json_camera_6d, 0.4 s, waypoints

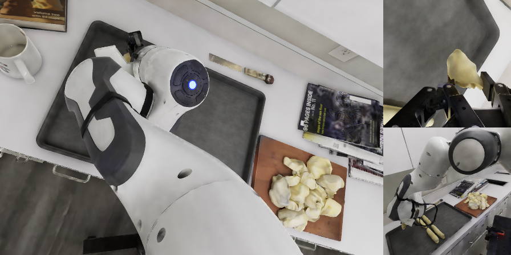R -153 -181 653, -44 -34 83, -17 -88 -45, 39. Camera 724, 32 -20 -93
{"arm": {"position": [-0.153, -0.181, 0.653], "rotation": [-0.880, 0.339, -0.334, -0.168, -0.878, -0.448], "gripper": 0.039}}

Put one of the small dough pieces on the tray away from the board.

{"arm": {"position": [-0.209, -0.222, 0.673], "rotation": [-0.870, 0.340, -0.357, -0.148, -0.871, -0.468], "gripper": 0.000}}
